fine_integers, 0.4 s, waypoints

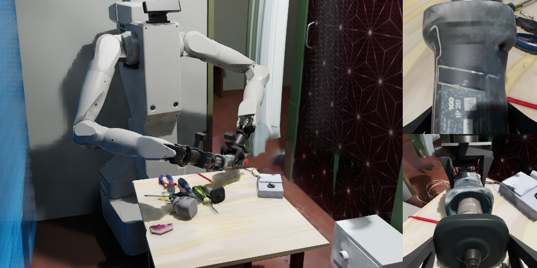R 509 29 172, -35 84 -41, 93 38 0, 72. L 444 170 105, 32 -71 -63, -91 -42 1, 64. Camera 1925 -765 881, -83 45 -34, 48 88 0
50866,2943,17218,-11590,-17231,-7425,7167,44428,16986,10519,20907,-13312,9919,6360

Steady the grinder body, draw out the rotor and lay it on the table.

51710,1350,17218,-11417,-17305,-7454,3105,44428,16986,10519,20596,-13141,10285,2276
